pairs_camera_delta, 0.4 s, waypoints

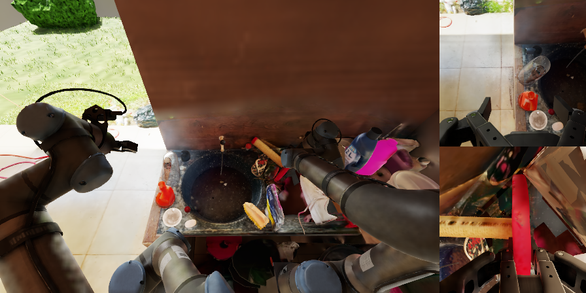R 398 75 966, -9 46 88, 75 61 -24, 24. L -352 15 644, -1 21 98, 100 0 1, 88. Camera 911, -1 -66 -75

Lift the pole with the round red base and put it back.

R: position x=+2 y=-67 z=-135 grip=-24
